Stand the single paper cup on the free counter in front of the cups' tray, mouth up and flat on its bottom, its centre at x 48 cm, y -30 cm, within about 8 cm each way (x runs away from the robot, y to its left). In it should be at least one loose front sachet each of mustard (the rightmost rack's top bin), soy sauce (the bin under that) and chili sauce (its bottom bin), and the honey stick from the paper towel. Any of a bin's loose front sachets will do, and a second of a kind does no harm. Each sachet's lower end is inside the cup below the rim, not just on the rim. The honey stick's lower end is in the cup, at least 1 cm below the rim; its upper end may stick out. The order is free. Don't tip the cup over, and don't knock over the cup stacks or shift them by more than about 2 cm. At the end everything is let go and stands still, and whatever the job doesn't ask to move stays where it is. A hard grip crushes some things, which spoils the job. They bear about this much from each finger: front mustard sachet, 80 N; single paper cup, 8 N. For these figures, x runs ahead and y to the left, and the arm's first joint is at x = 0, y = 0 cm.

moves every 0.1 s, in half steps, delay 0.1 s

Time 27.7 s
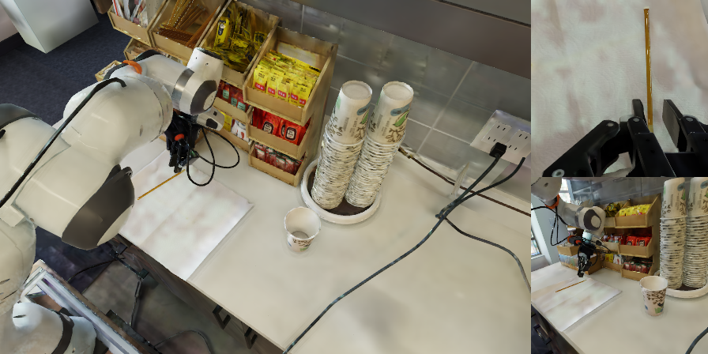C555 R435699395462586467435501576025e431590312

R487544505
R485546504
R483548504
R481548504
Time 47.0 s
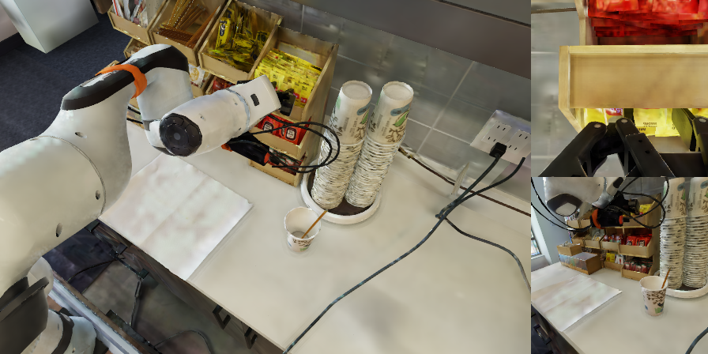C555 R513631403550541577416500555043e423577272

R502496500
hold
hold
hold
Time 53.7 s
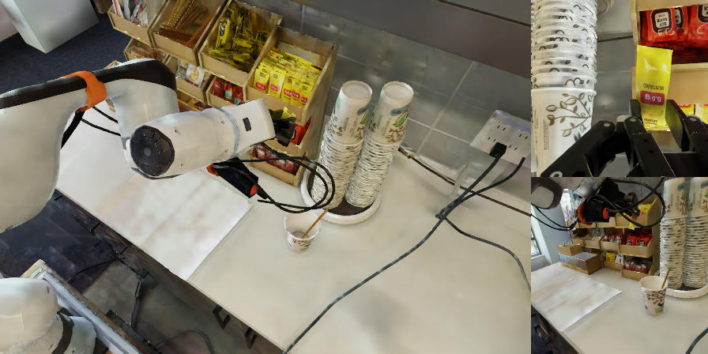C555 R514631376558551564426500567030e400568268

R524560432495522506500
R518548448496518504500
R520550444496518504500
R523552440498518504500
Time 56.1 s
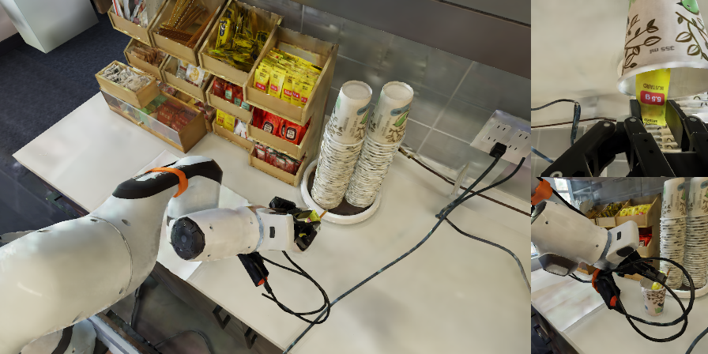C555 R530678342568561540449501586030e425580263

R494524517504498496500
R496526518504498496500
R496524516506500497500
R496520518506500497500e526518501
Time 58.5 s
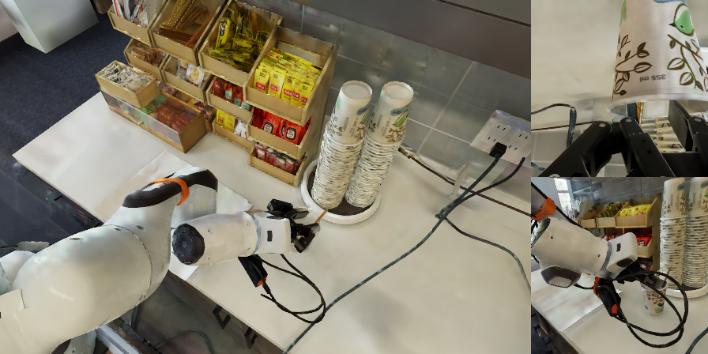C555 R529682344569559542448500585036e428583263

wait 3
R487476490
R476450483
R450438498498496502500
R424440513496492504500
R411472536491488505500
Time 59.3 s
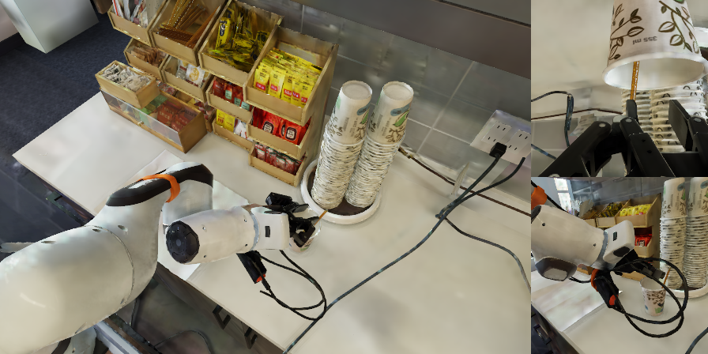C555 R527671346569556546446498584036e423579262

R410502552489486507500
R413526559489484507500
R435530543491490507500
R439528543493490507500e481482540
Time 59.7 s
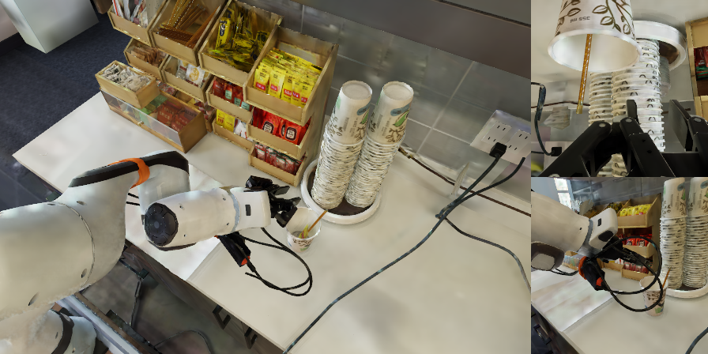C555 R515669355565558550439500579036e416575265

R440526552495488506500
R434524565495484506500
R444524554495488506500e487488541
R441524556495488506500e487486543
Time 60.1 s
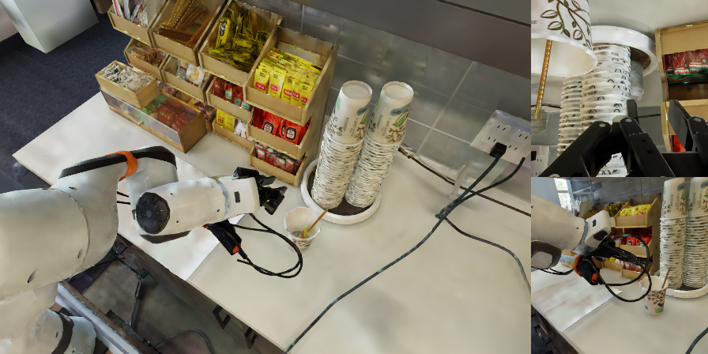C555 R508669364560559554433500575036e415573268

R439524557493486505500
R434526565493484505500
R444524552493488505500
R445526556494488503500
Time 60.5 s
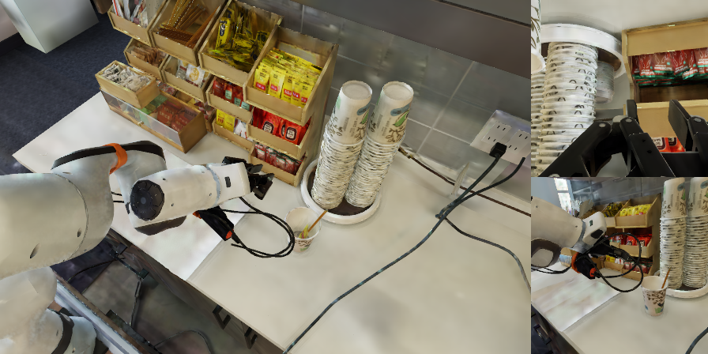C555 R500670374556559558428500569036e414573273

R445528558494486503500
R442532568493486505500
R458526550496490504500
R476536552496490504500
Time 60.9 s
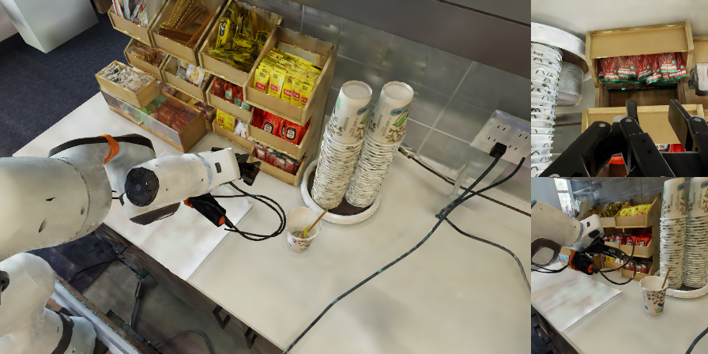C555 R492672384550561562422500563036e416573278

R492546551496490504500
R500550556496490504500
R501540546498490502500
R508540539500492502500
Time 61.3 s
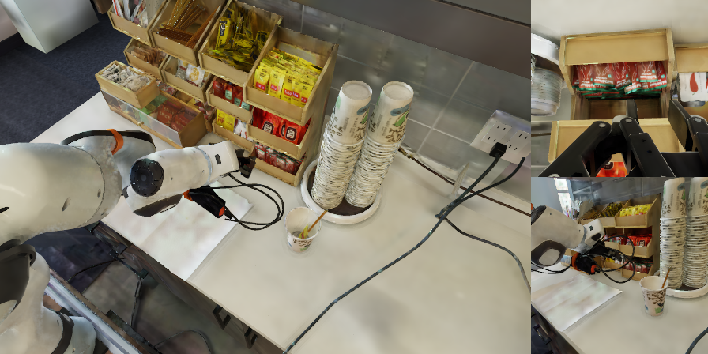C555 R490678391547563562420500560036e419575283

R517540530500494500500
R521540527
R519536524500496500500
R516532522
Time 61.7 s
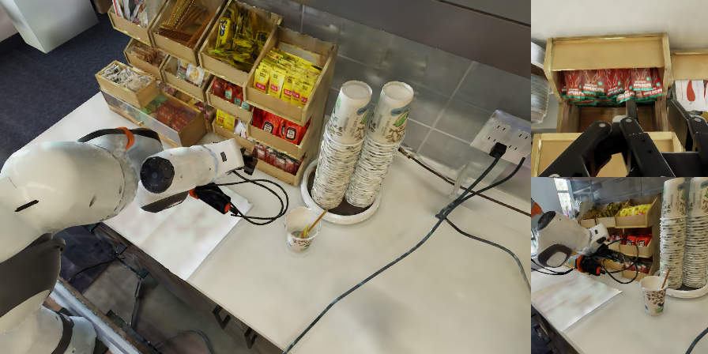C555 R492682395544563563418500557036e424578286

R516526518502496500500
R516524516
R516522516e526520515
R514522516e524520519
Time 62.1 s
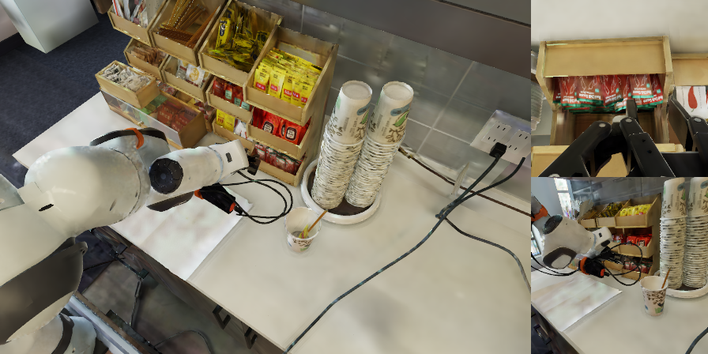C555 R493685397543564564417499556036e428580287

R510518515
R507510513
R507504511
R507502507
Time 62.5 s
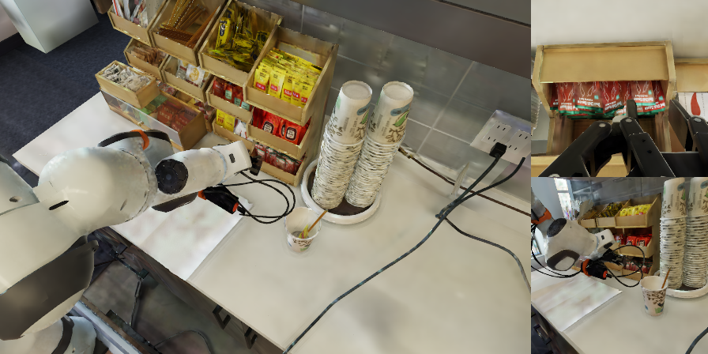C555 R494687398542564564417500555036e430582288

R507502505
R506502505
R502502504
hold
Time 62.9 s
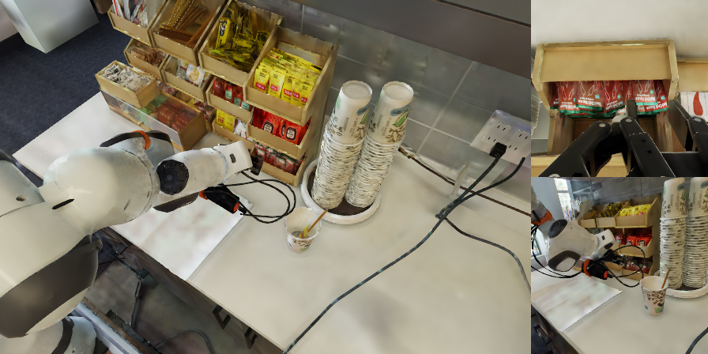C555 R494687398543563564417500556036e431582289

hold
hold
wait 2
R506508505
R511516513
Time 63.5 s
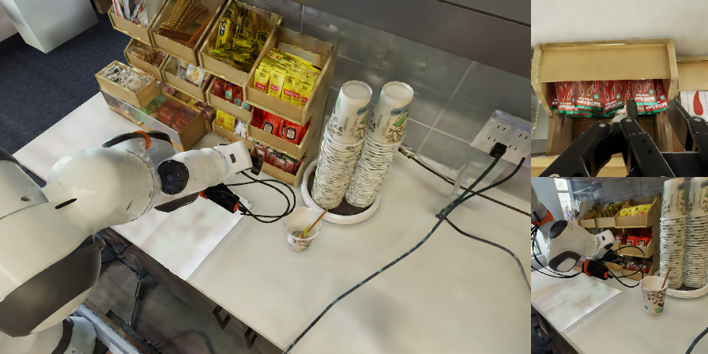C555 R495687399543563565417499556036e432583289

R511514513
R510516517
R512516517
R512516515
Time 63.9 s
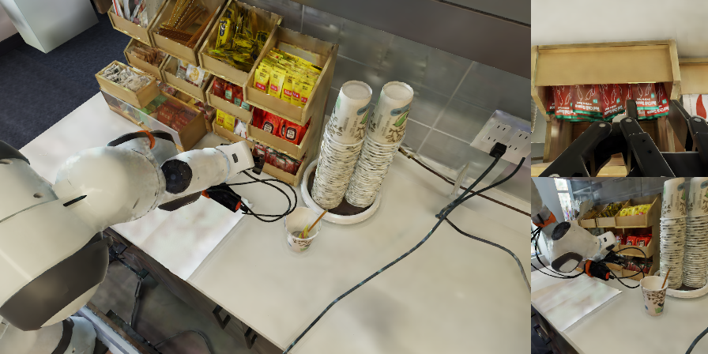C555 R496689401543563565417499556036e433585291

R513514514
R513514514
R511510509
R511510511
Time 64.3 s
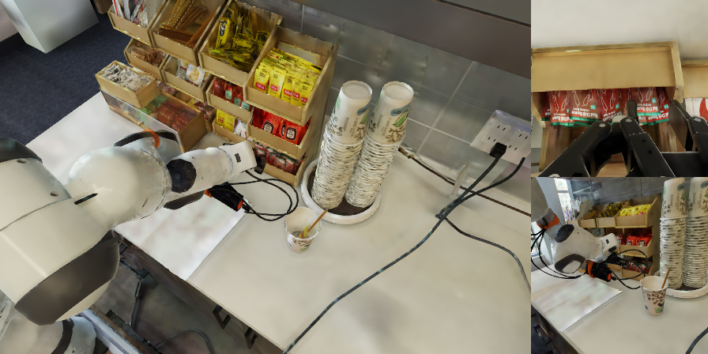C555 R497691403543563565417498556036e435587292

R513510512
R511508509
R509504505
R508502503
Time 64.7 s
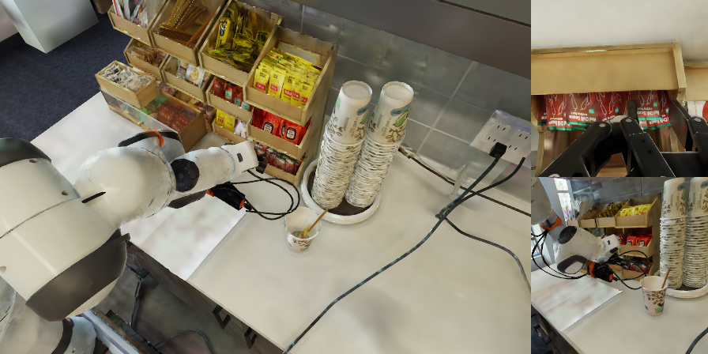C555 R498693404543563565417498556036e436588293

R506500501
R504500498
R504500498
R504500498
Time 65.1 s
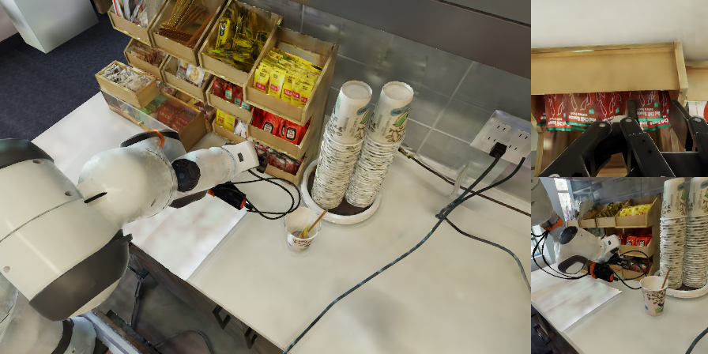C555 R498693404543563565417499556036e437588294

hold
hold
hold
hold
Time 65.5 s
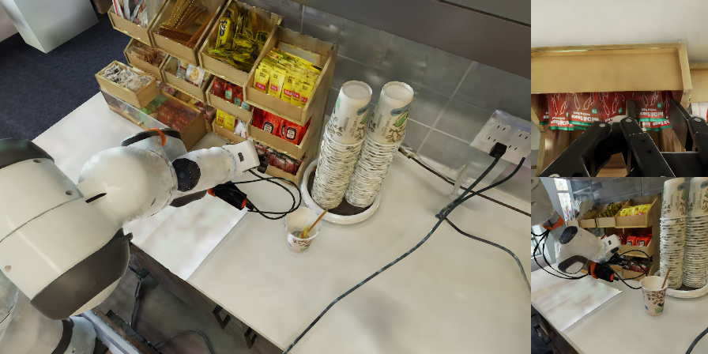C555 R499693404543563564417500556036e437588294

hold
R498498502500498500489
R498498502500498500489
R498498500500498500493
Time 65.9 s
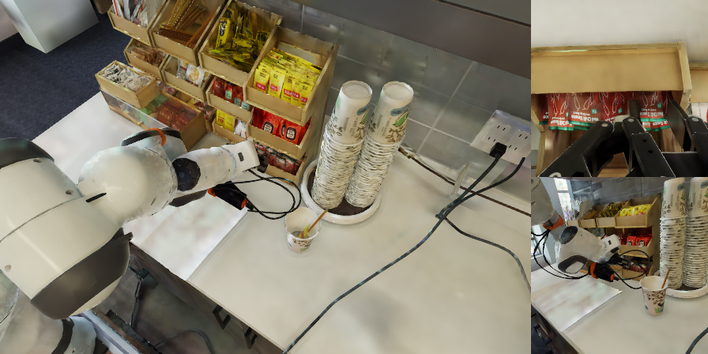C555 R498693404543563564417500556027e437588294

hold
hold
hold
hold
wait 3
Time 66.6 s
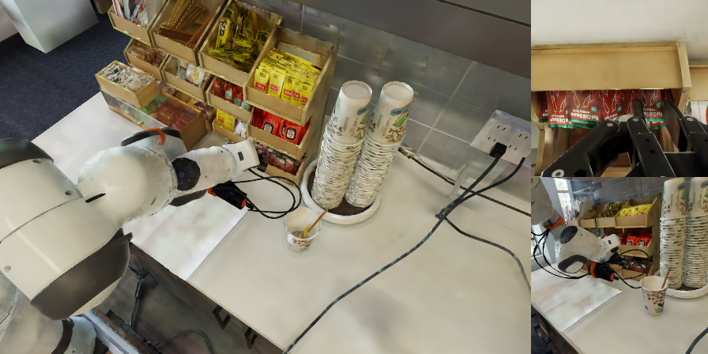C555 R499692404543563565417500556026e437588294

R498504500
R496504502
R496502502
hold
hold
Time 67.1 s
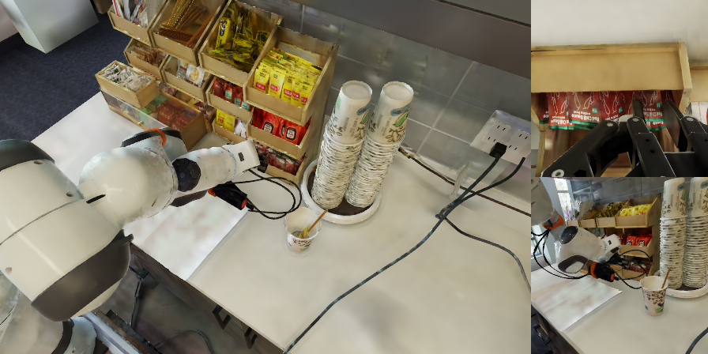C555 R498693404543563565417500555026e437588293

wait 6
R498488496
R497478494
R495462489502502498500
R493450487
R490440483504502496500
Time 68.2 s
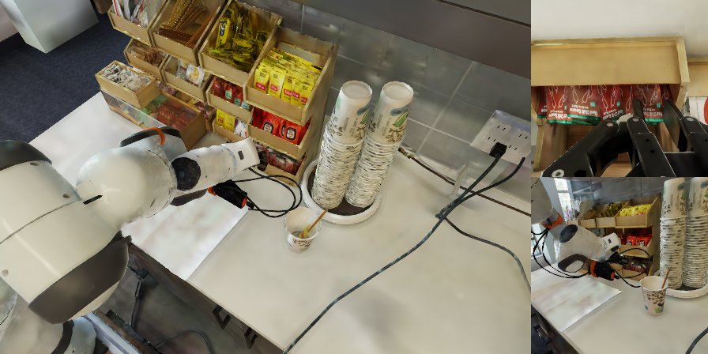C555 R498689405543562566416500555026e436587292

R488438479506502497500
R480448467502502500500
R476464461498502502500
R473476459493502505500
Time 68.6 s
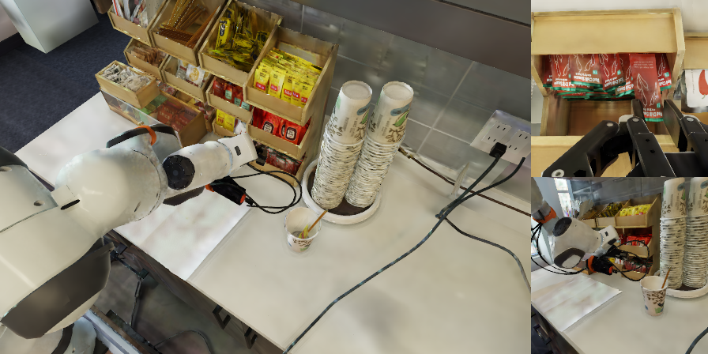C555 R497681402544559568416500554026e432583288

R478486467494502503500
R479488471494504503500
R481492474494504503500
R481492476493504505500
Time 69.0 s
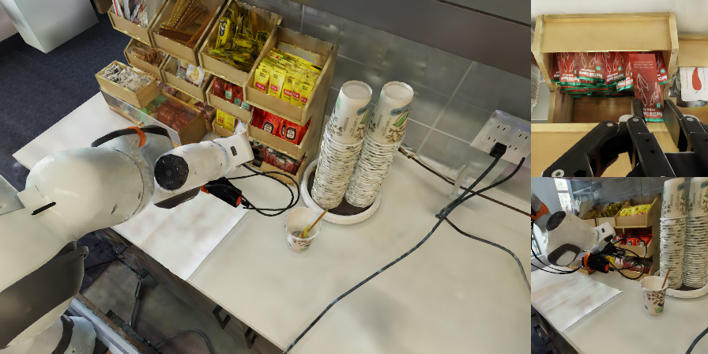C555 R495679399543561567416500554026e427580285

R483492474493504505500
R485490474493504505500
R485492474494504503500
R488494479496504504500
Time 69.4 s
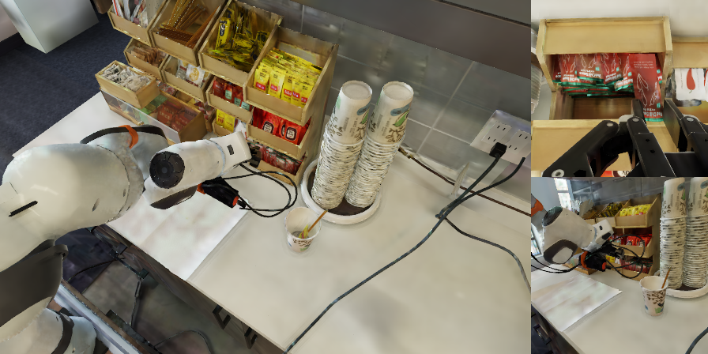C555 R493677397542563565416500554026e423577284

R490498483
R493502487
R495504489
R495504491
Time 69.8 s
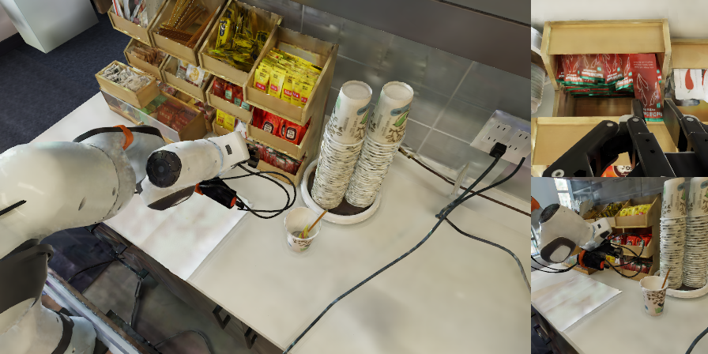C555 R493677396542564565416500554026e421576284

R495502493
R497502494
R496500496
hold
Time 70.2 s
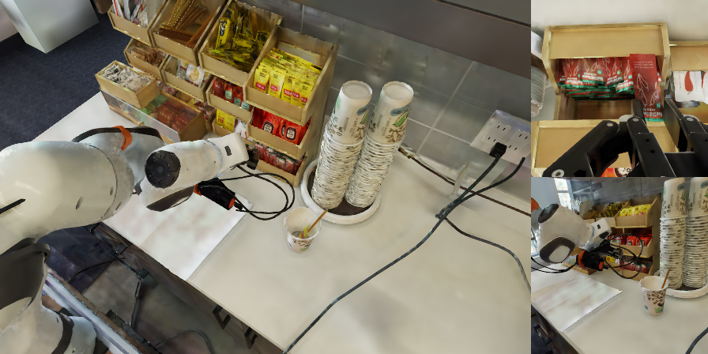C555 R492677395542564564417500555026e420575284

hold
hold
hold
hold
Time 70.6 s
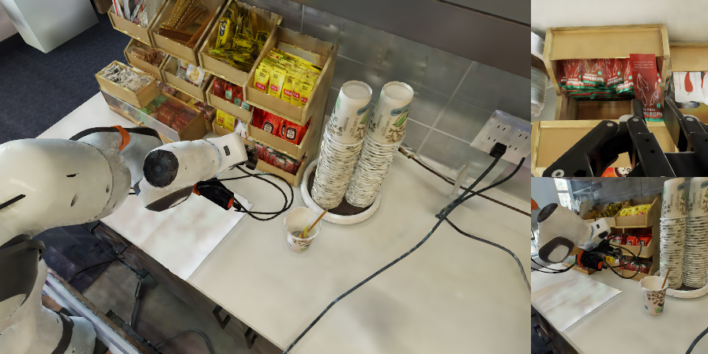C555 R492677395543565563417500556026e419574283

hold
R510470481504506496500
R519440460509510493500
R534418435511518489500
R546412419511522489500
R554430416509524491500
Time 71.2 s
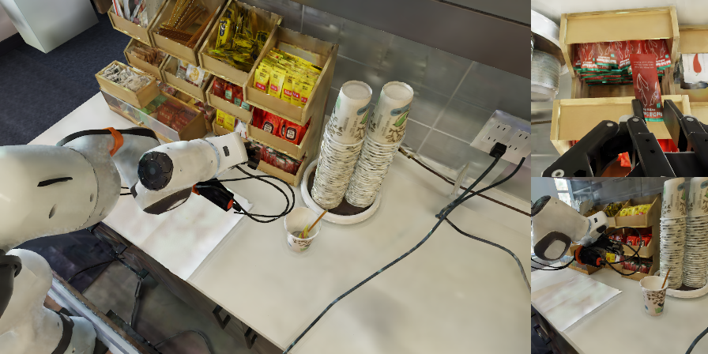C555 R496667388548560564421499561026e414572279

R559448422505524493500
R560460428503522494500
R542474452502516496500
R542478450502516498500
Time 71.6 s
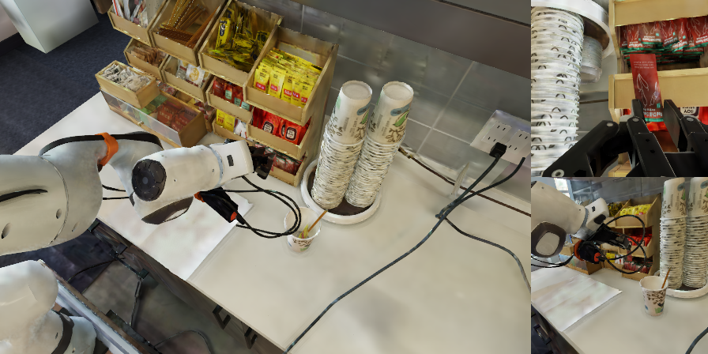C555 R505660376557557559428501569026e408570274

R546480447502516500500
R553478440502518502500
R558482430502520502500
R561482426502520504500
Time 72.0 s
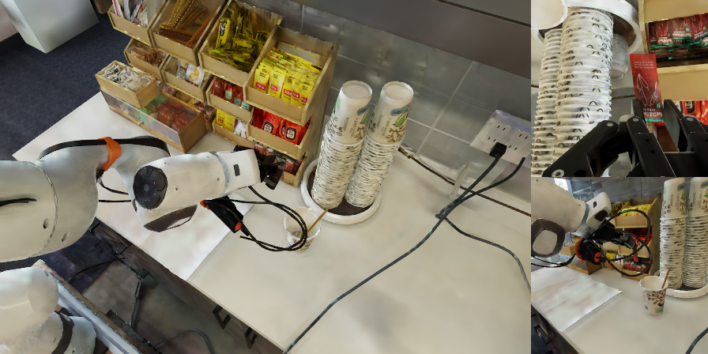C555 R512658367562557554433501574026e406569273

R554484432500518504500
R552488431500518504500
R553490427498518504500
R546494435498516504500
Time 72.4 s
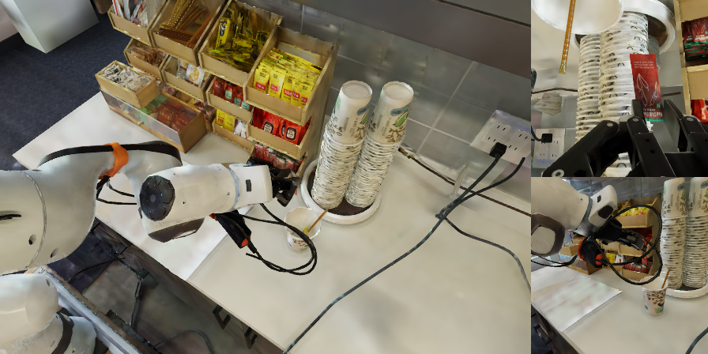C555 R519657356565559548440500580026e404569271

R548502433498516504500
R548510431498514502500
R540510446498512502500
R528534467500506502500
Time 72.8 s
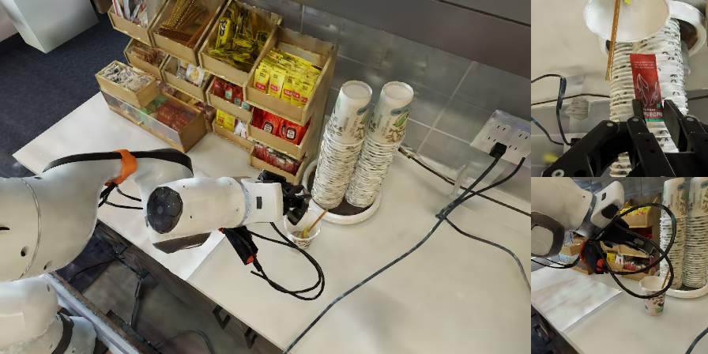C555 R525659345568560542447500585026e404569271

R517554492
R509570505
R507570511e572530500
R505558513503496494500e567530494
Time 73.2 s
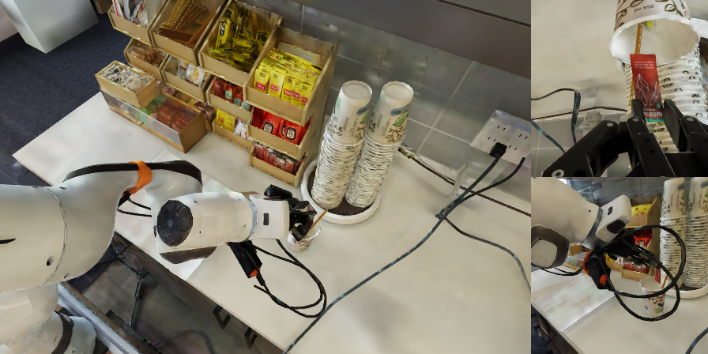C555 R527668342567562540449501586026e409571272

R503552510504498496500
R503544510506500497500
R505538513504498496500
R507534511
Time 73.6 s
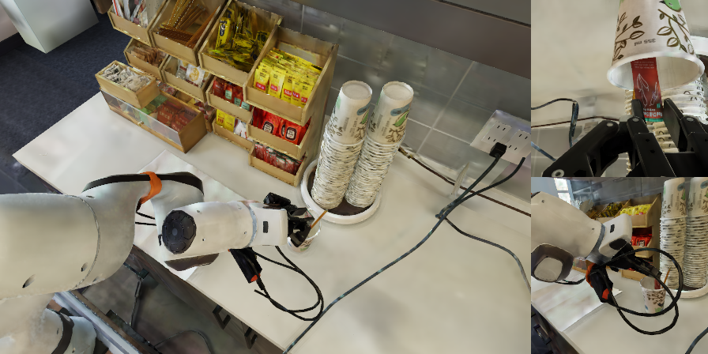C555 R526675343567562540449500586026e415573273

R507526509
R509524507
R509522505
R509526505
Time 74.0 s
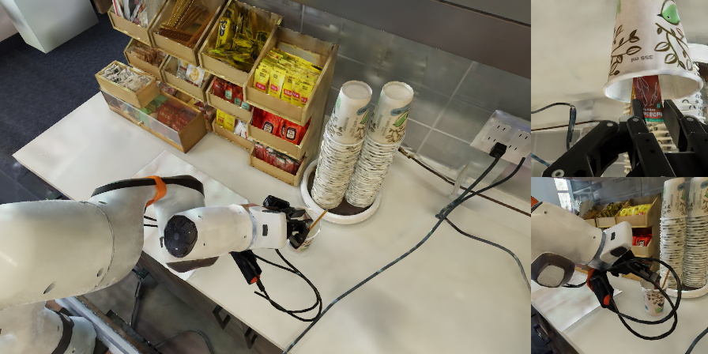C555 R526678343567562541448500585026e418575272

R507530505
R507530505
R506528505
R508518503
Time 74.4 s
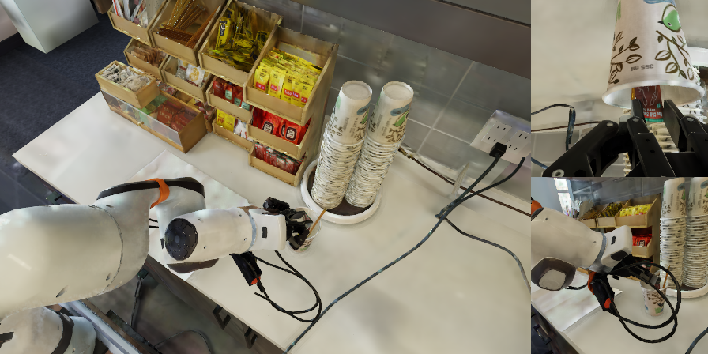C555 R526680343567562541448500585026e420576271

R510510503
R512506503
R512506503
R512506503
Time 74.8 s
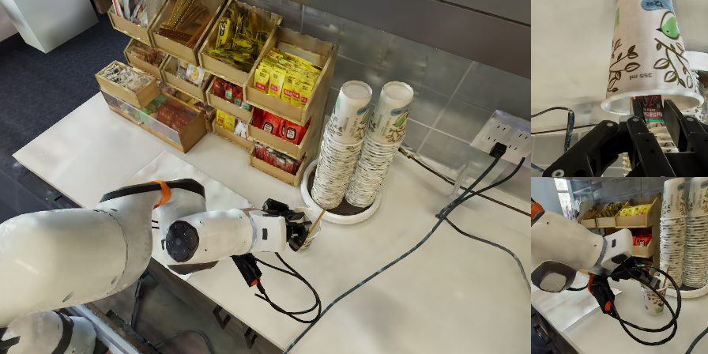C555 R526681343567561542448500585026e422577271

R510504503
R508500501
R506498501
R504496498
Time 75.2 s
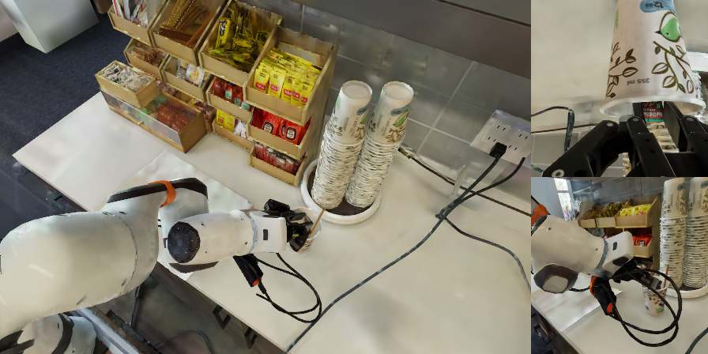C555 R527682344568561542448500585026e424578270

hold
hold
hold
hold
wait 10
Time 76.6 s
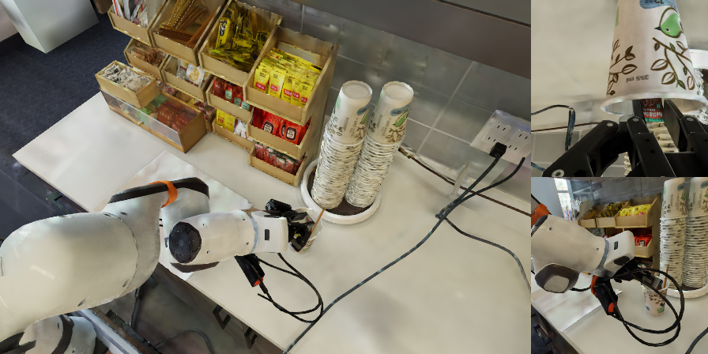C555 R528681344568560542448500585026e424578270

R496502500
R496502502
R496504502
R496502502502502502506
R498502502502502502506
R498500500502502500505
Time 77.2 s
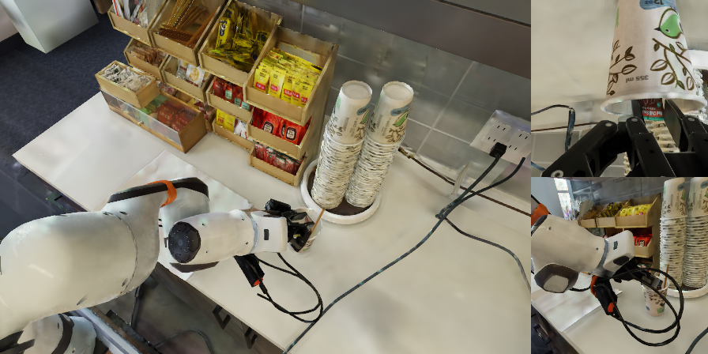C555 R527682344568560541448500585033e424578270

hold
hold
hold
hold
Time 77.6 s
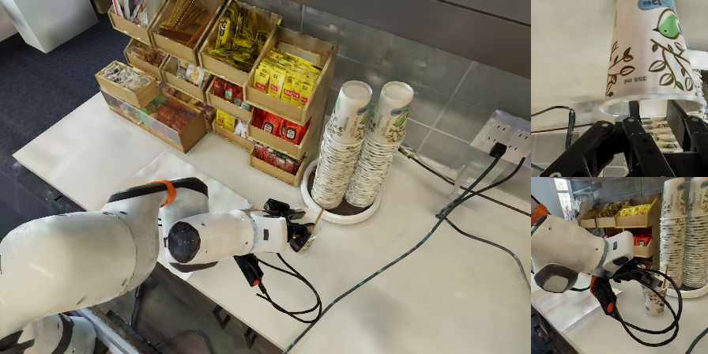C555 R527682344568561541448500585033e424578270

hold
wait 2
R491476495
R479452488
R464426494500494498514
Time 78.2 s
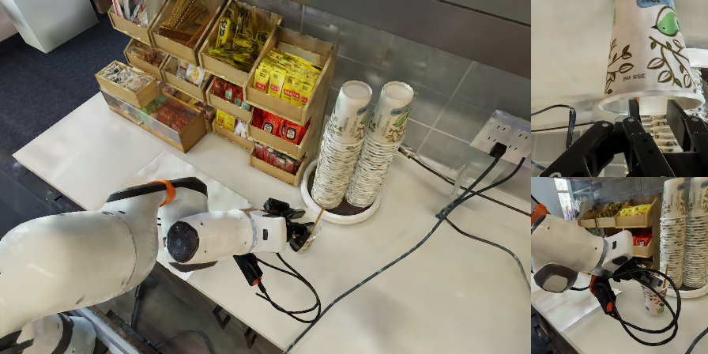C555 R527679344569559542449498586033e421577270

R454416501498488498514
R451434523500478496511
R453454543500472496500
R459466560505470494500
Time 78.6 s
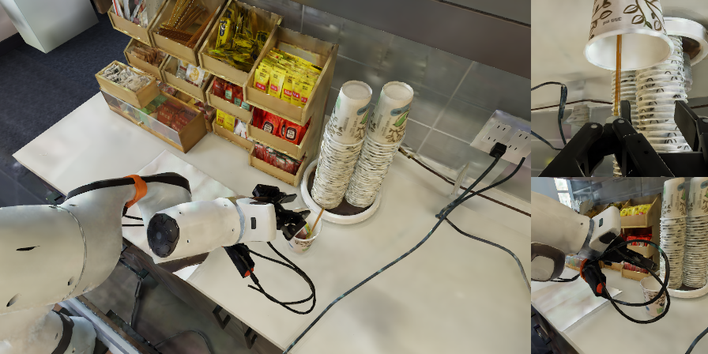C555 R521666347568556547443499582047e412572267

R461462574509466493500
R463456580513464491500
R465454581515462492500
R468452583517462492500
